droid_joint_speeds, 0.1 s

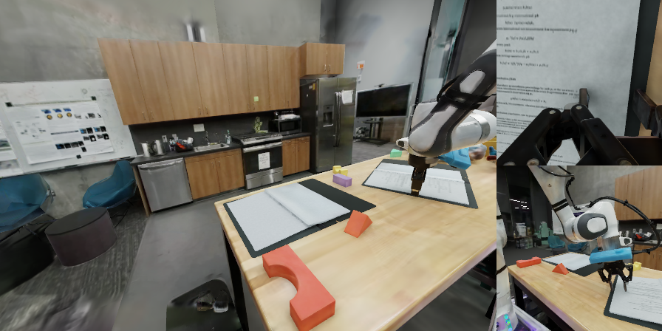R joints -34 -4 -16 -152 -22 160 -40, 303 -357 18, 4 -22 -97, -17 96 -23, 45. Camera 152 499 369, 81 -51 -30, -56 -82 -10

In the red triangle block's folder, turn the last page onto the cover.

[0.01, 0.04, -0.05, 0.09, 0.11, -0.04, -0.13, 0.47]
